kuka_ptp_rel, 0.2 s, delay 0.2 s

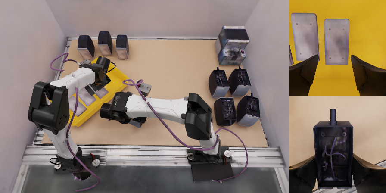R joints 71 116 100 -83 42 103, 197 10 124, 59 -32 -74, -48 -88 1, 62. L joints -21 107 73 -37 -31 -57, 382 227 52, 42 39 -82, 67 -74 -1, 70. Camera -117 -5 842, 47 -2 -88, -6 -100 -1

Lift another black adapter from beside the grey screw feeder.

R: PTP_REL {A1 0.02, A2 0.22, A3 -1.27, A4 0.85, A5 -0.02, A6 0.06}
R: GRIP(40.1)
L: PTP_REL {A1 0.18, A2 0.41, A3 -0.74, A4 0.98, A5 0.10, A6 0.22}
L: GRIP(69.2)
